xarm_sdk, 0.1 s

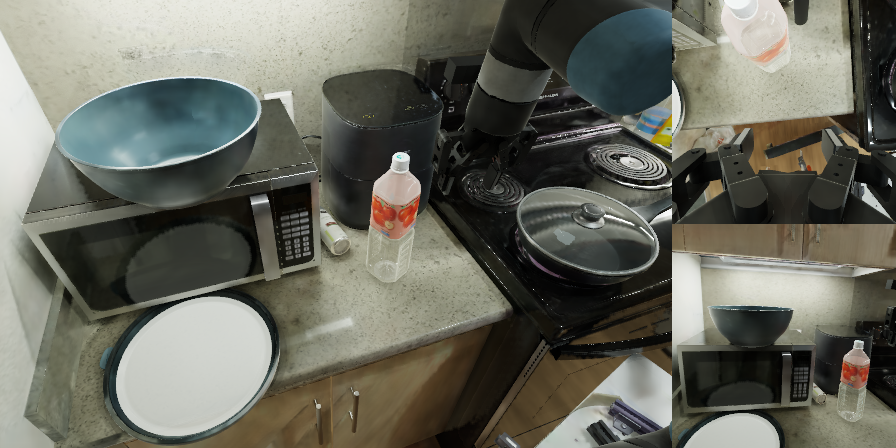R 406 -16 339, 13 -2 -99, -38 -92 -3, 62. Camera 124 418 683, 61 -42 -67, -57 -82 0
arm.set_servo_cartesian([406.3, -16.1, 339.2, -178.0, -7.1, -22.8])
arm.set_gripper_position(619)

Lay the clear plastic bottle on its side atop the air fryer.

arm.set_servo_cartesian([489.2, -25.1, 353.2, -179.0, -13.1, 0.0])
arm.set_gripper_position(620)
